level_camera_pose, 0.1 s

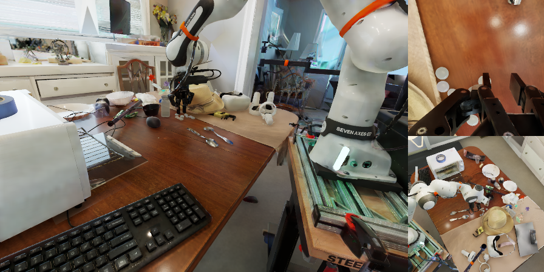R -88 300 931, 3 100 0, -78 2 -63, 30. Camera 356, 3 42 91, 100 -8 0
R478575483503600500422502437030

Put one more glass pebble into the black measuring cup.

R478575486501600501418501443030
